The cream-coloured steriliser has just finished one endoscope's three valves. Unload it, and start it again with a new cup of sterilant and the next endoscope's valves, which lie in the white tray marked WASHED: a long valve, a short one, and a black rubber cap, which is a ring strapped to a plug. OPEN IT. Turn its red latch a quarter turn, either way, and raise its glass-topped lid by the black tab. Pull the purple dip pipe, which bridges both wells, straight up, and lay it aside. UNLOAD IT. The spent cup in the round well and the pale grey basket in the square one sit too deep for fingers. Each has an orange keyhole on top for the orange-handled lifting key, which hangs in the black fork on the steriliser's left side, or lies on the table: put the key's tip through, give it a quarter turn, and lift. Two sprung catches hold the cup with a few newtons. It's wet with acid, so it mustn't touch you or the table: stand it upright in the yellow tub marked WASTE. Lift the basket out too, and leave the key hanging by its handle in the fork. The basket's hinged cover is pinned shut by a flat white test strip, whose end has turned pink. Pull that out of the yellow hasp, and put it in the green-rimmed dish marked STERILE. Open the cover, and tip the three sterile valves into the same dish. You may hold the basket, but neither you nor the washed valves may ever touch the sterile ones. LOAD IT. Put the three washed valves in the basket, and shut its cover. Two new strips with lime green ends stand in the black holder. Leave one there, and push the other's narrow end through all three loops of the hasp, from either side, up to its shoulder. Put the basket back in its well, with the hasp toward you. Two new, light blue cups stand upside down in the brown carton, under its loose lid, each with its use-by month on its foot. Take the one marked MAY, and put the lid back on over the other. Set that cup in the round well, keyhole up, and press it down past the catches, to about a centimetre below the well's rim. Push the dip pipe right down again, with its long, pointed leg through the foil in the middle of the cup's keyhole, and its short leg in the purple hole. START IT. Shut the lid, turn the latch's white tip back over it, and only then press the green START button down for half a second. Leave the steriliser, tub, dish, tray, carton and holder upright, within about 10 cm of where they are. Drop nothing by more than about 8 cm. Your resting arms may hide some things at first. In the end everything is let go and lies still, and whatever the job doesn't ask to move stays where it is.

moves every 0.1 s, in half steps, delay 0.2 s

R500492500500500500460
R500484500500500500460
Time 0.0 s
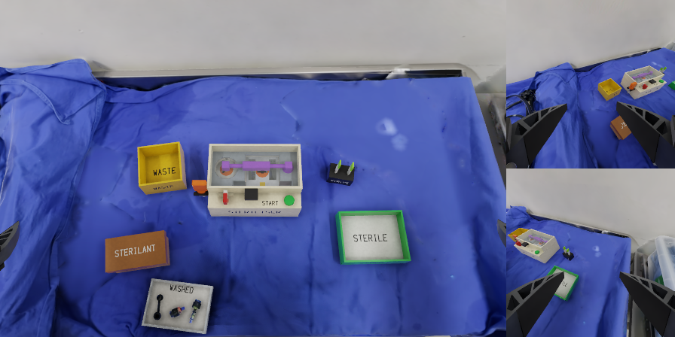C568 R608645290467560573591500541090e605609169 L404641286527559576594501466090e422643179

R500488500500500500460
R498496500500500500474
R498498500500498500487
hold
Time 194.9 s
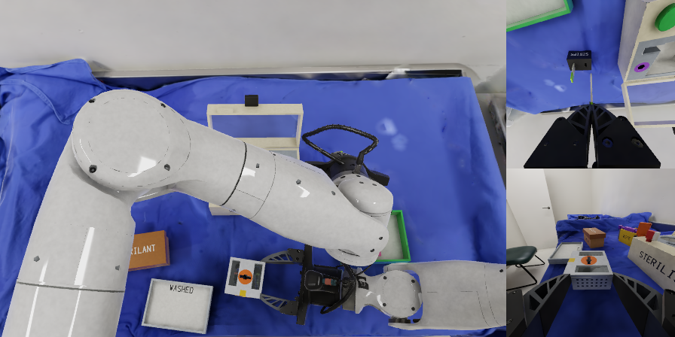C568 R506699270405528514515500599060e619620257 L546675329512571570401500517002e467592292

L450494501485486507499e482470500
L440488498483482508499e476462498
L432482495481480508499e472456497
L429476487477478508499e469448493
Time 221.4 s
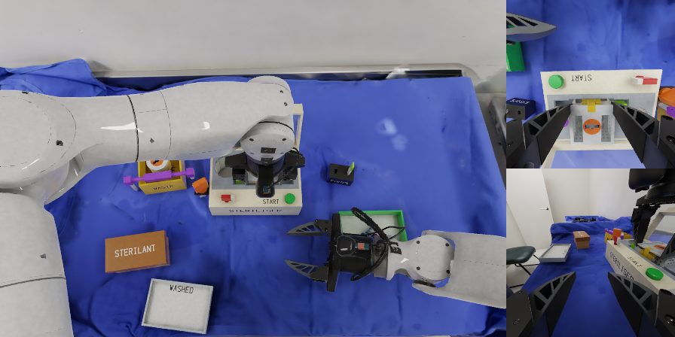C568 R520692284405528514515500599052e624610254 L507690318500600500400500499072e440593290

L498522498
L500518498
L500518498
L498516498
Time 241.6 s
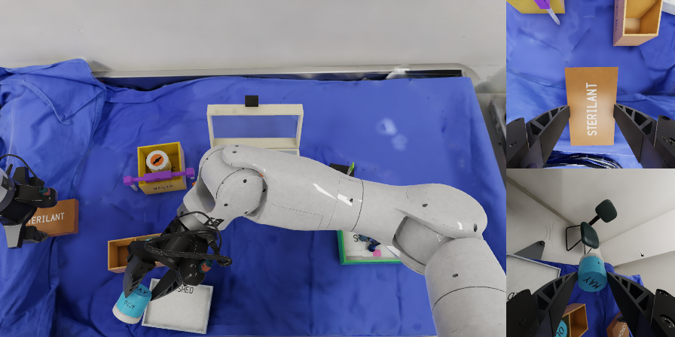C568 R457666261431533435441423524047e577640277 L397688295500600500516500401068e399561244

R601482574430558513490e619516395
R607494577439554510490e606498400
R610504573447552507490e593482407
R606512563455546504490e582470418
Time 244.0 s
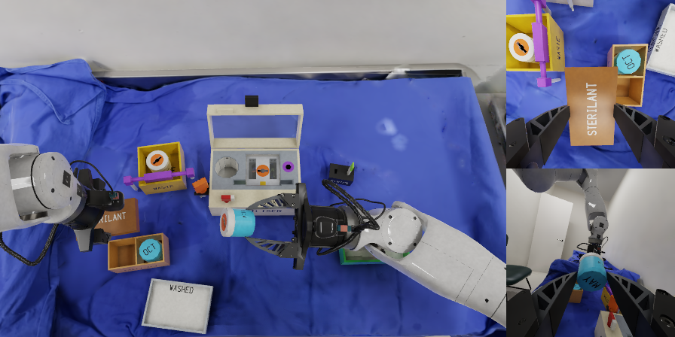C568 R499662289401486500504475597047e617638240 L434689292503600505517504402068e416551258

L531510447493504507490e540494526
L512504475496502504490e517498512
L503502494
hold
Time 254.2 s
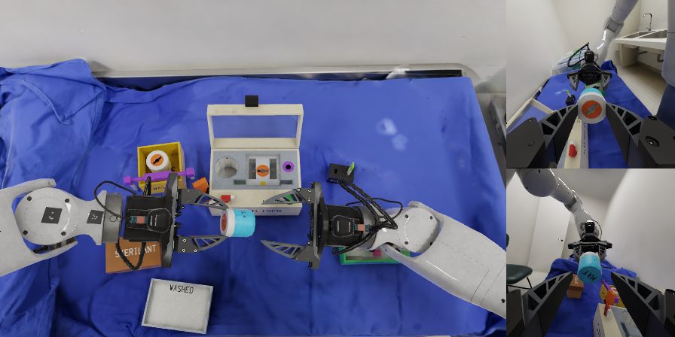C568 R506662290401486501504475597062e620634239 L492658288593536506496526403049e390581241

R504486496500500502460e503498488
R504476496500500502460e507494489
R502480496500500500460
R500492496500498500472
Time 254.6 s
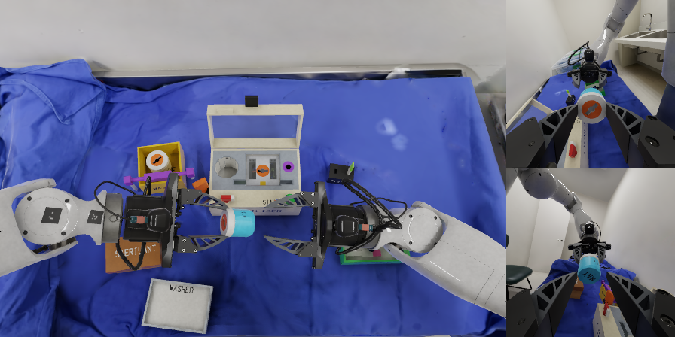C568 R508659290401486501505475597028e621633238 L492658288593536506496526403049e390581241

R500498498500498500485
R498498498
hold
hold
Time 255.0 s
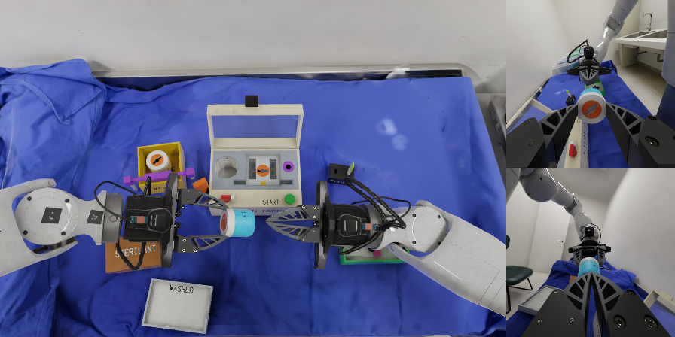C568 R508658289401486500504475597000e622631238 L492658288593536506496526403049e390581241

R501504506501500494500e504494504
R508520521498500476500e511474515
R524536539496500455500e520448522
R545540553497504443500e524432522
R563538558500510442500e525428512
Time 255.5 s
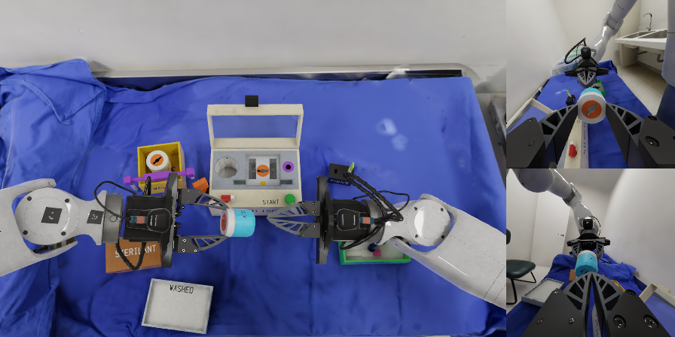C568 R510663294400504501500477597000e624627239 L492658288593536506496526403049e390581241

R567528553501514450500e520438502
R549514535501510468500e512460497
R521502512499504488500e504484498
R504500498
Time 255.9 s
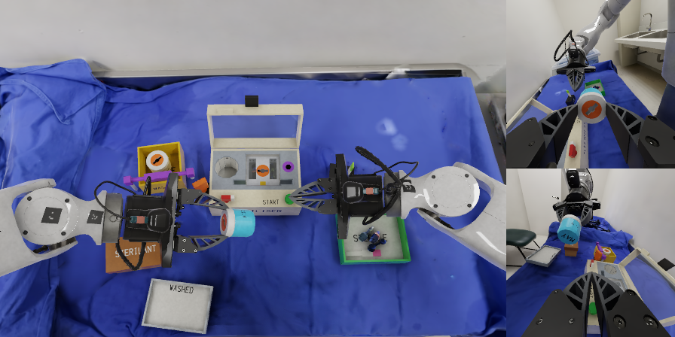C568 R522669305408538509500478597000e627616242 L492658288593536506496526403049e390581241

R500500496
R498500496
R498500496
hold
hold
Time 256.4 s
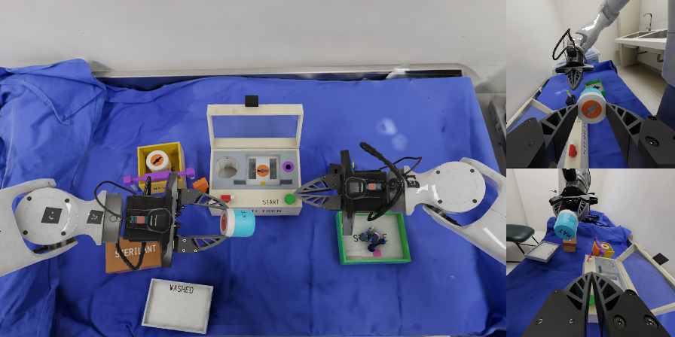C568 R523669305408539509500478598000e628615241 L492658288593536506496526403049e390580241

hold
L498504500504506504490e503494506
L488514499512522517490e512482523
L476528502523542532490e524468544
L464538515534558545490e540458566
L455542534539572556490e556452582
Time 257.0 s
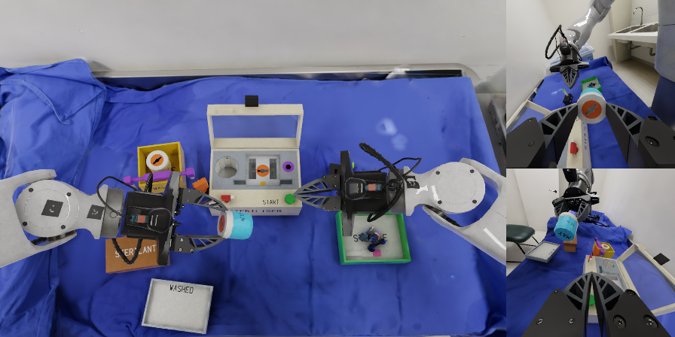C568 R523670305408539509500478598000e628615241 L489661288588547495478533408049e394577246

L452534558542580562490e574452591
L462518585546582565490e587458593
L482500607548580563490e596466590
L511482620547572557490e601478582
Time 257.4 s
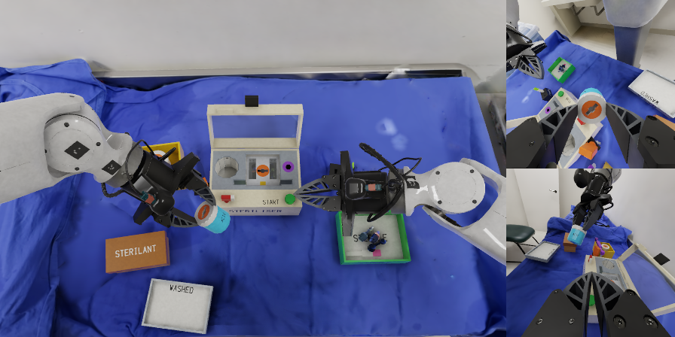C568 R523670305408539509500478598000e628615241 L478668302542588476415529456049e409568264

L535468616544562548490e598488570
L551462599539550536490e587494555
L553466575530536525490e569498539
L536478544517522516490e544502524
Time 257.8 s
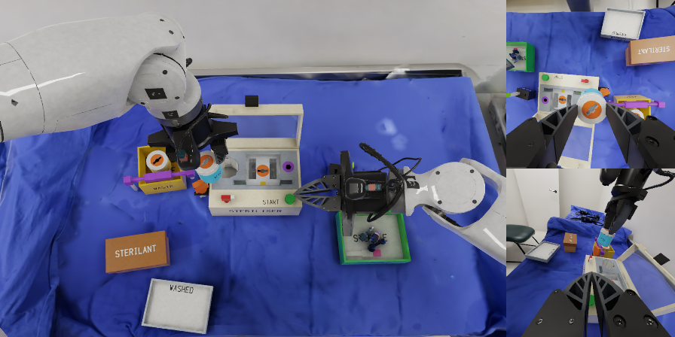C568 R523670305408539509500478598000e628615241 L483662322507600494400507497049e424565275

L516492518505510507490e519504510
L504500504
hold
hold
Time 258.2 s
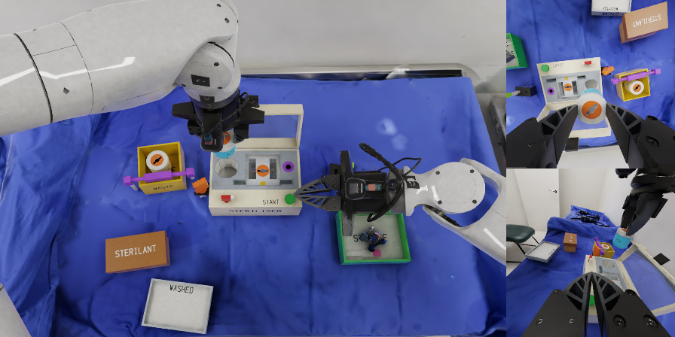C568 R523670305408539509500478598000e628615241 L487660327500600500400500507049e431565279

hold
L500512502
L500524502
L500522498
L498522498
L498526498
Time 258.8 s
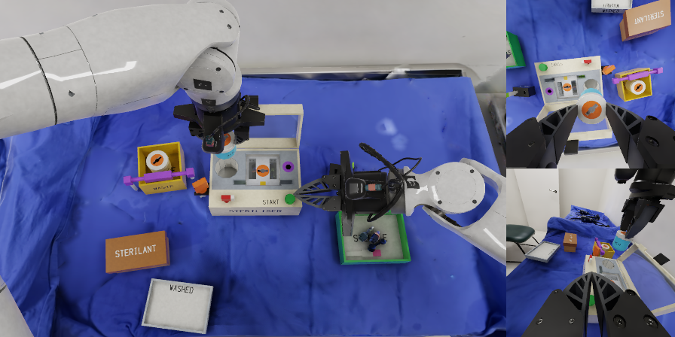C568 R523670305408539509500478598000e628615241 L487663328500600500400500508049e431566280

L498528496
L498530496
L498530498
L498528496498500500490
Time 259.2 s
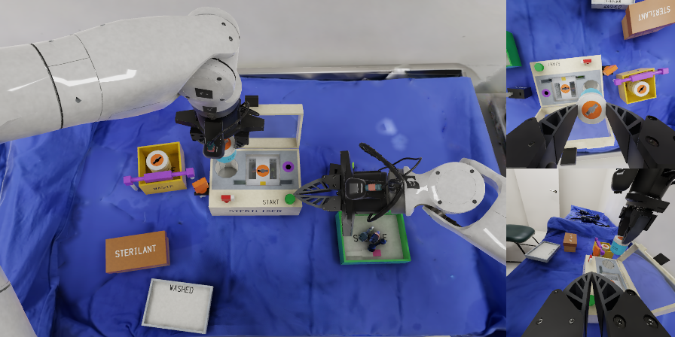C568 R523670305408539509500478598000e628615241 L487667328500600501400500508049e431568281

L498528498
L498530500
L498528498
L498528498
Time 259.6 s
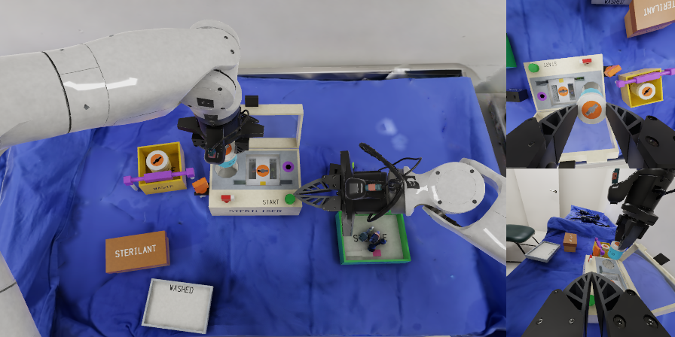C568 R523670305408539509500478598000e628615241 L487673327500600500400500508049e432571283

L498530498498498500490
L498528498
L498528500
L498530500
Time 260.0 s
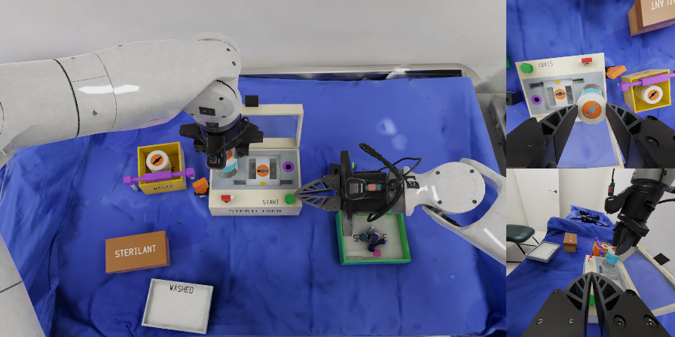C568 R523670305408539509500478598000e628615241 L487678327500600499400500507049e432574284

L498530498
L498530498
L498532500
L498532500
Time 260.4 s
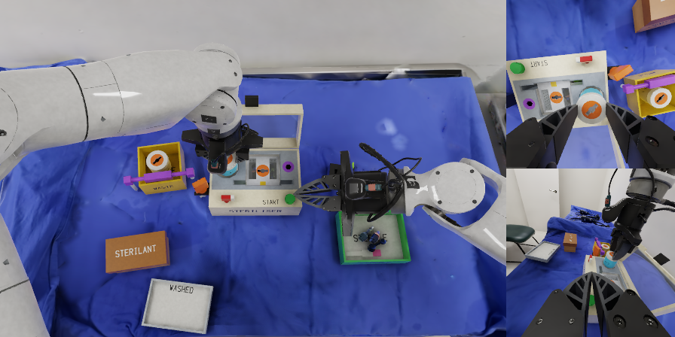C568 R523670305408539509500478598000e628615241 L487683327500600499400500507049e433577285

L498524498
L498524500
L498528500
L498524500
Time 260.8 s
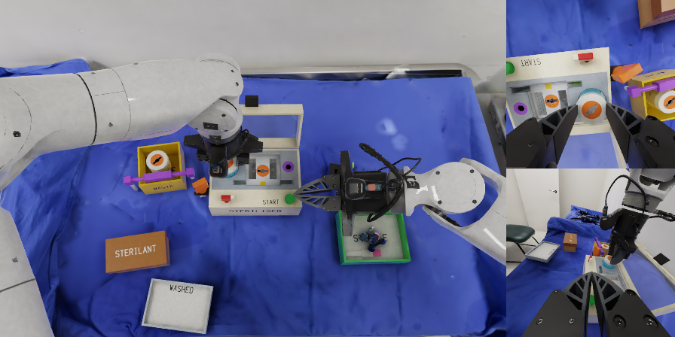C568 R523670305408539509500478598000e628615241 L487689327500600499400500507049e434580286

L498516498
L498508500500500500514
L498504500500500500507
hold
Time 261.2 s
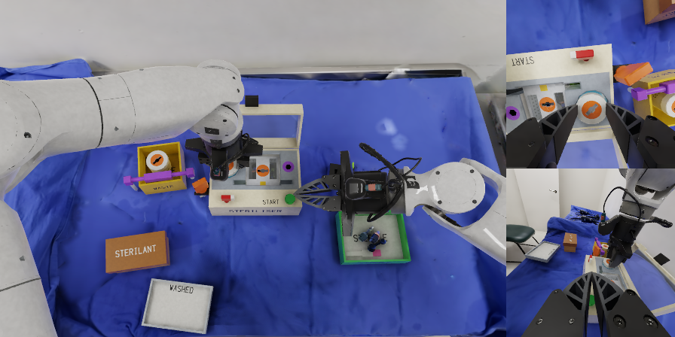C568 R523670305408539509500478598000e628615241 L487691327500600500400500507049e434582287

hold
hold
hold
hold
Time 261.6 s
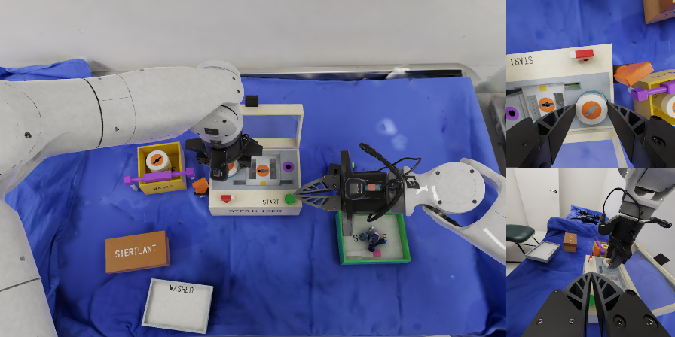C568 R523670305408539509500478598000e628615241 L487692327500600499400500507055e434581287

L498496500
L498490500
L500484502
L500482502
L500488502500500498461
L502494500500500498461
L502496500500500500475
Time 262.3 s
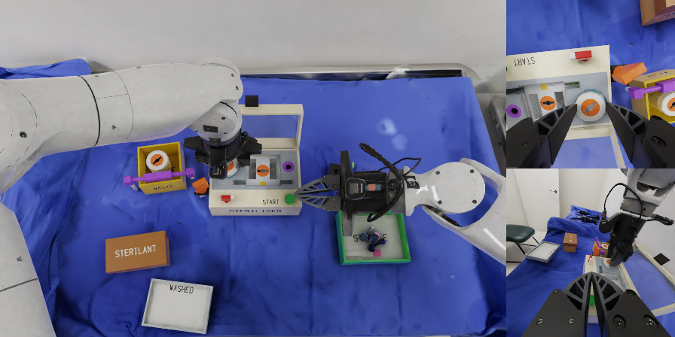C568 R523670305408539509500478598000e628615241 L487689327500600499400500507042e434581286

L502496500500500500494
L502496500
L502496500
hold
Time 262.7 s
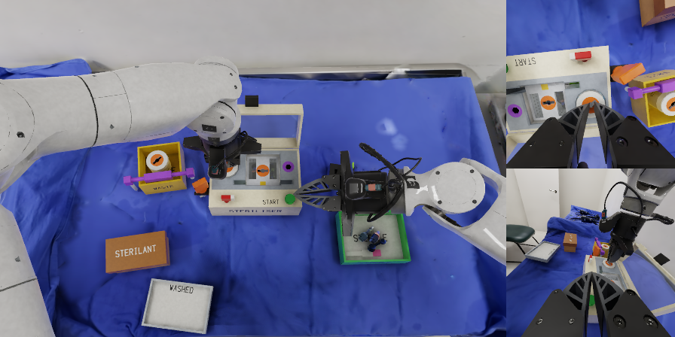C568 R523670305408539509500478598000e628615241 L487689327500600499400500507017e434580286

L501502508
L501504514
L501514510
L502520504
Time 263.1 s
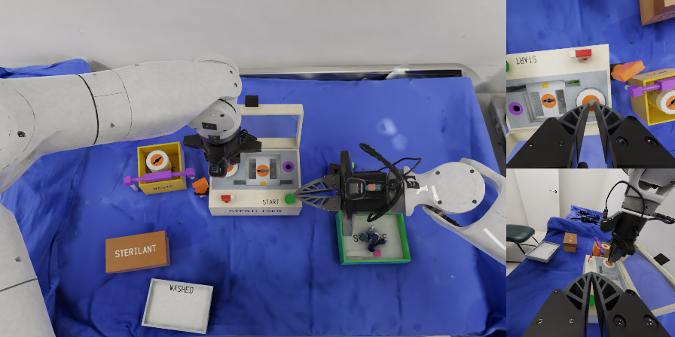C568 R523670305408539509500478598000e628615241 L487689329500600499400500507017e434581287

L500524500
L498524500
L498518498
L498518498
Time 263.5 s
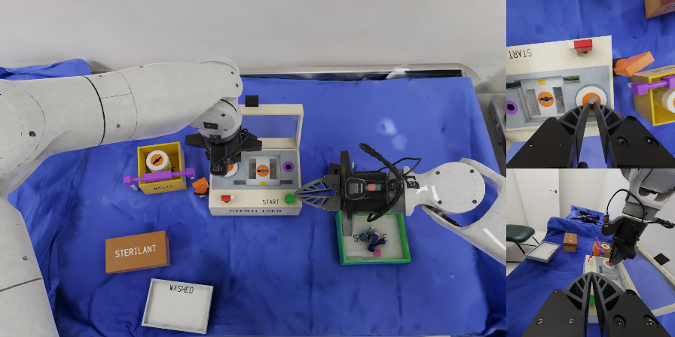C568 R523670305408539509500478598000e628615241 L487692330501600500400501507017e435583287

L498518500
L498514498
L498506498
L498500496
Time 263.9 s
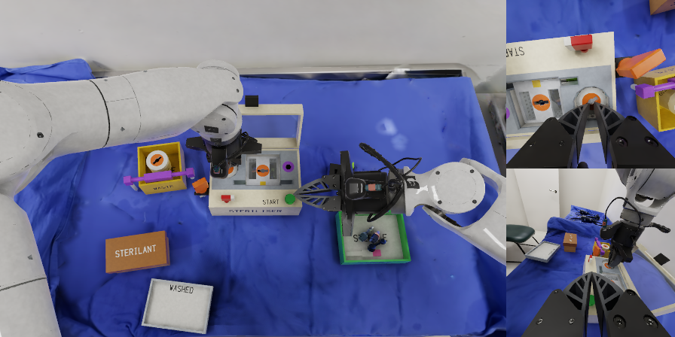C568 R523670305408539509500478598000e628615241 L487694329501600499400501507017e435584288

L499492494
L499494490
L499498492
L499500490
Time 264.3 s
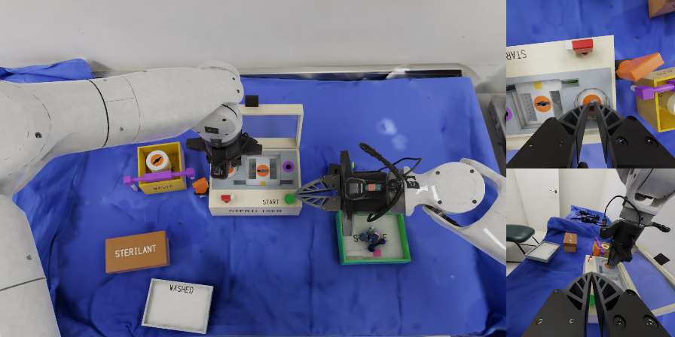C568 R523670305408539509500478598000e628615241 L487694328501600499400501507017e435584288

L497500492
L497500492
L497502492
L497502494
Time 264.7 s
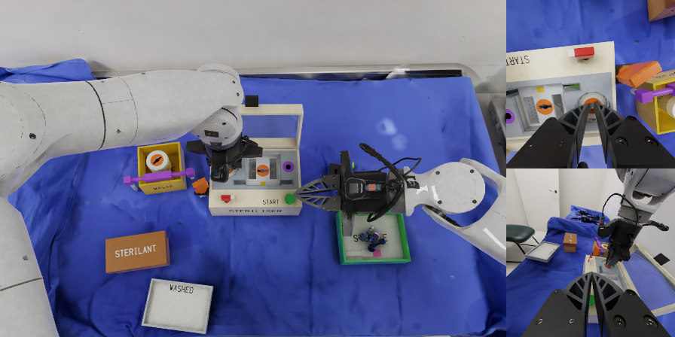C568 R523670305408539509500478598000e628615241 L487693327501600499400501507017e434583287

L497502494
L497500494
L497500494
L496504498
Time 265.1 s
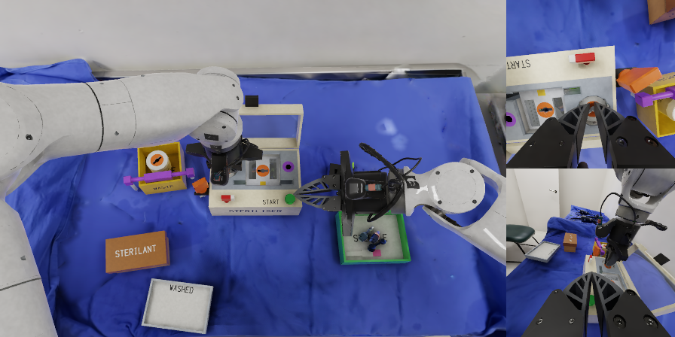C568 R523670305408539509500478598000e628615241 L487694325501600499400501507017e434583287

L496506500
L496508500
L498508500
L498508498
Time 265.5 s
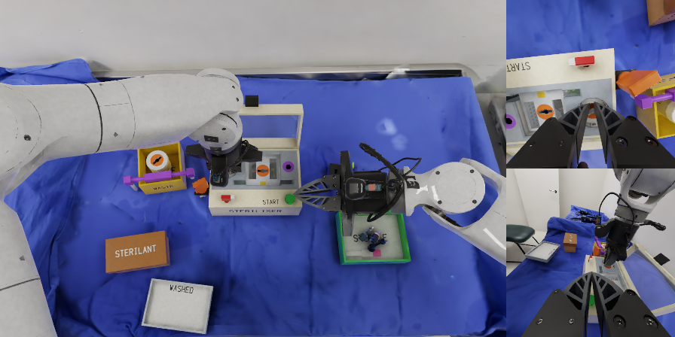C568 R523670305408539509500478598000e628615241 L487694325501600499400501507017e433583287

L498508500
L498510498
L498510498
L498506498
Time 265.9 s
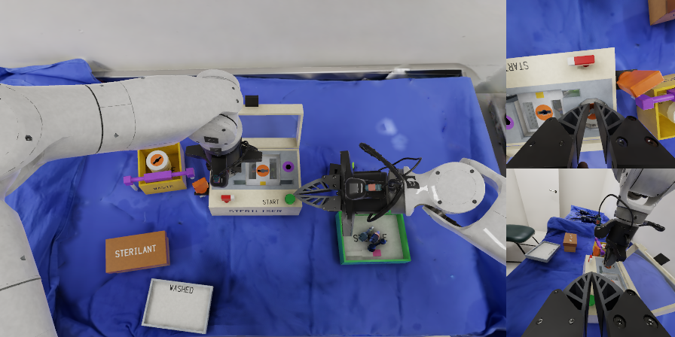C568 R523670305408539509500478598000e628615241 L487695325501600499400501507017e434583287

L498506498
L498506498
L498506498
L498506498
L498506498
L498506498
L498492498
L498476498
L498446500
L500424504
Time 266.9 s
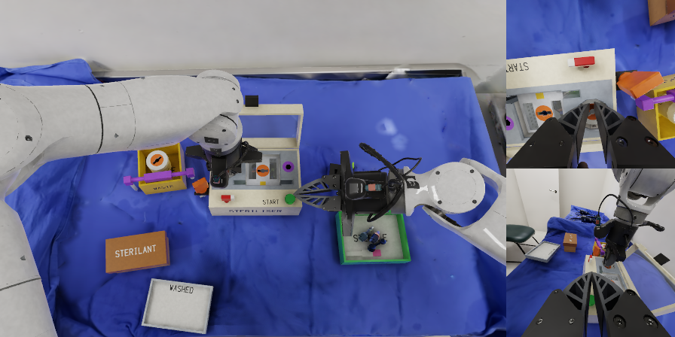C568 R523670305408539509500478598000e628615241 L487693324500600499400500507017e433581286

L497428506502512500500
L493442505502524500500
L490462503502530500500
L490474503502534498500
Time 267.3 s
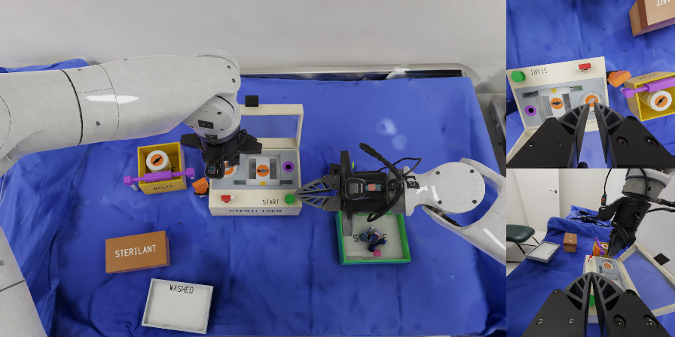C568 R523670305408539509500478598000e628615241 L486680324500600498401500516017e431575284

L488484499500536498506
L490488499500536500506
L490490499500536500506
L490492497500536498500
